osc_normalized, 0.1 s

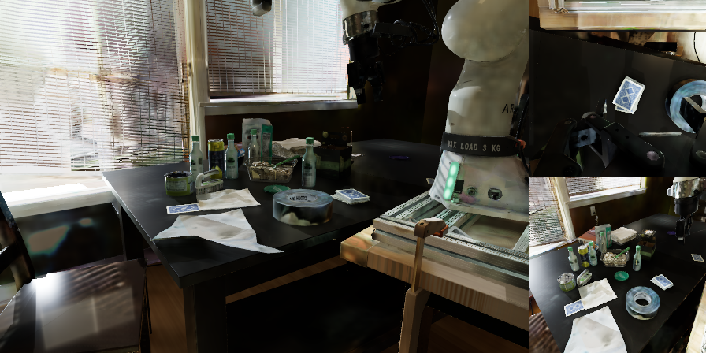R 263 -47 283, -19 -6 -98, -2 100 -6, 87. Camera -184 778 309, 70 -67 -24, -70 -72 0

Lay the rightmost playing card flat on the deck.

[-0.012, -0.076, -0.046, 0.002, -0.007, -0.057, -0.99]
